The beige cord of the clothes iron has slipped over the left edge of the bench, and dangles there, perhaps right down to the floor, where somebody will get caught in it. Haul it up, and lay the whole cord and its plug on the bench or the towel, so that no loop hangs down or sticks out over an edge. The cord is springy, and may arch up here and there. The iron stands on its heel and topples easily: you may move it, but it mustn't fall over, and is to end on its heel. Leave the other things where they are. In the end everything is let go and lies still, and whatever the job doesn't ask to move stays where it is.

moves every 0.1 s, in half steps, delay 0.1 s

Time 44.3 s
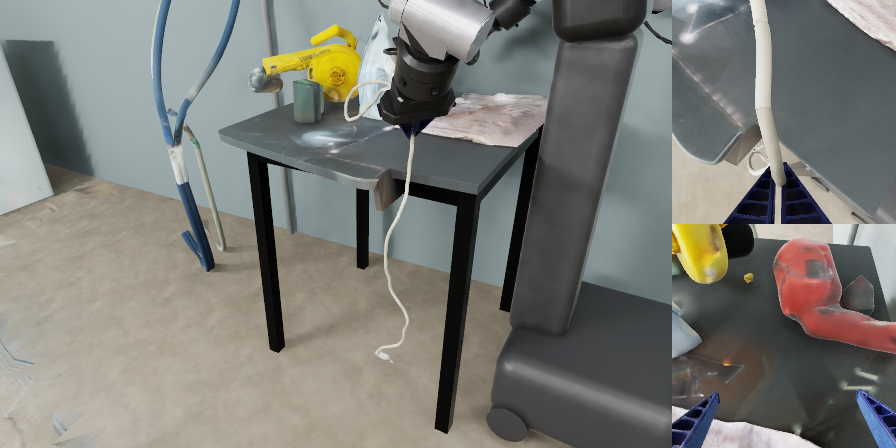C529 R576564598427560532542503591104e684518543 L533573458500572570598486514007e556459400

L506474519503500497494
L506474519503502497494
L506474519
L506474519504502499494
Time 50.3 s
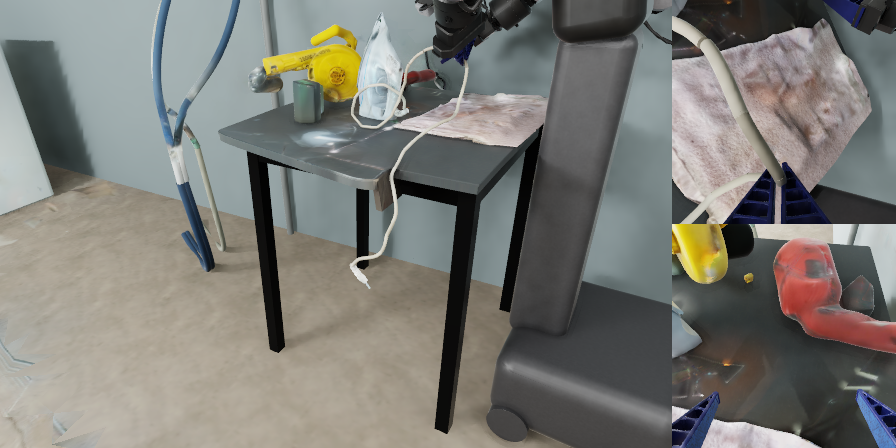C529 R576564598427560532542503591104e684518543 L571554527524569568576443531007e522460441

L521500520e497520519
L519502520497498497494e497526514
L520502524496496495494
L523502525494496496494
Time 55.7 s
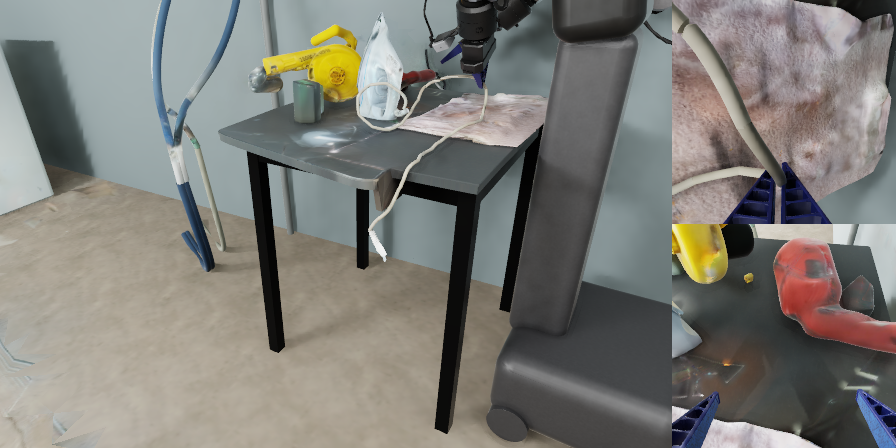C529 R576564598427560532542503591104e684518543 L592575557521587544549452573007e531488485

L501526508496496500494
L500526506496496500494
L501524504495496498494
L501520504
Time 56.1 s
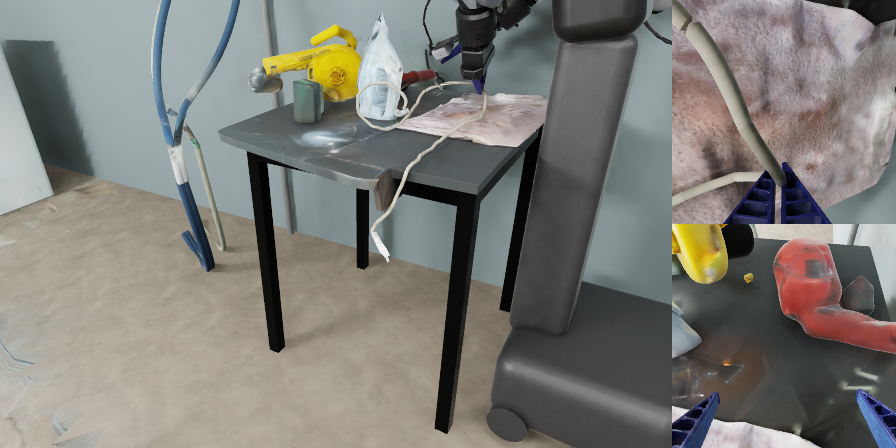C529 R576564598427560532542503591104e684518543 L592579559521588542547454575007e533491488

L501520502496498500494
L503518501
L501516502496498500494e509516501
L500514500e507514497
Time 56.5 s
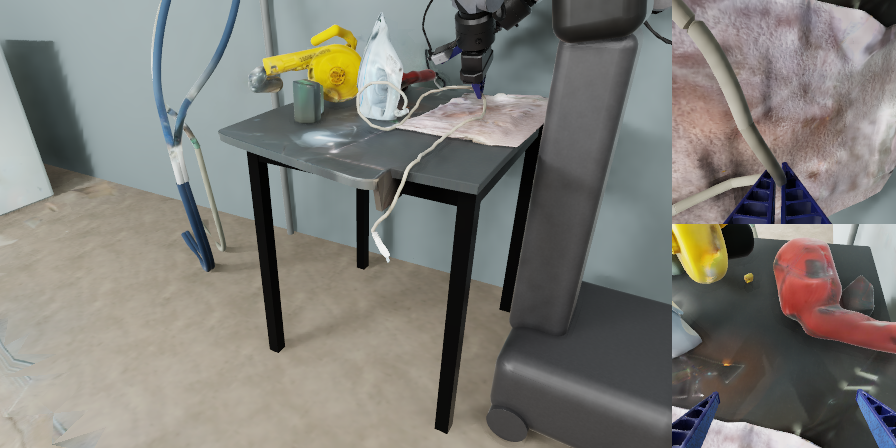C529 R576564598427560532542503591104e684518543 L592582560521589540546455577007e535492489

L500512500
L500512500
L502514499497498499494
L502514499
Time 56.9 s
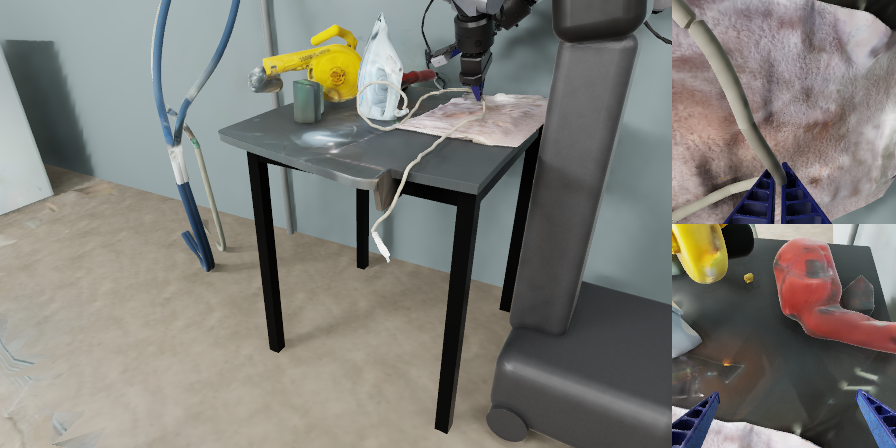C529 R576564598427560532542503591104e684518543 L592584561521590539545456578007e536494490

L502514499
L502514499497498499493
L504514499
L502514499496498500493
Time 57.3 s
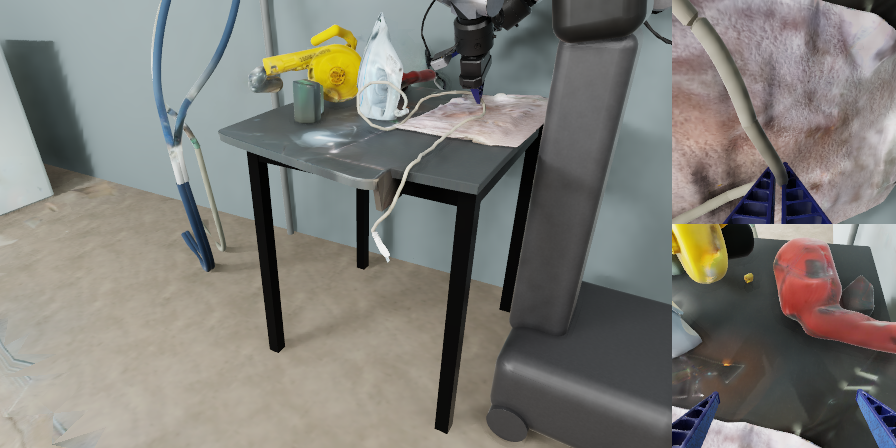C529 R576564598427560532542503591104e684518543 L593586562521590539544456579007e537495490

L501514497
L499514498
L500514500
L501512497497500499533
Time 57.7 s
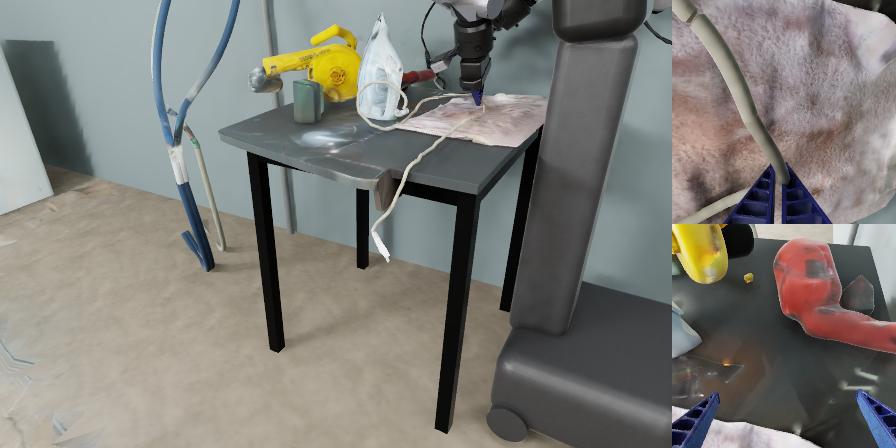C529 R576564598427560532542503591104e684518543 L593587562520590538543457579008e538495491

L500508496497498499533
L498506494498498501524
L498504494498500501505
L500504496
